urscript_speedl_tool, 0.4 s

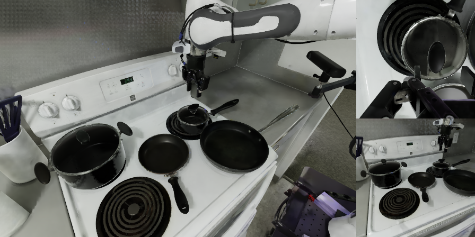R 67 390 638, 0 100 -1, 60 0 -80, 59. Camera 589, 0 64 76, 100 0 0

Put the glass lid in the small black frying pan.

speedl(in_tool([-0.003, 0.005, 0.089, 0.00, -0.01, -0.13]), a=5)
rq_move(83)
